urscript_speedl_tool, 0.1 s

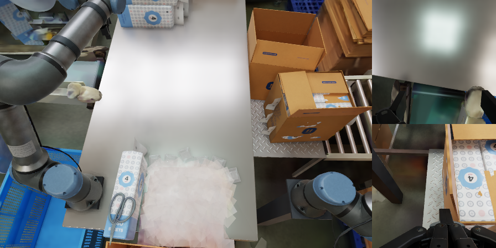R 840 985 547, -63 78 -1, -2 0 100, 1. L -350 820 871, 0 100 0, 13 0 -99, 88. Camera 1415, -1 90 44, 100 1 0

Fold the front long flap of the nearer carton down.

speedl(in_tool([0.010, 0.062, -0.002, 0.01, -0.21, 0.00]), a=5) # right
rq_move(254) # right
speedl(in_tool([0.000, 0.000, 0.000, 0.00, 0.00, 0.00]), a=5) # left
rq_move(0) # left
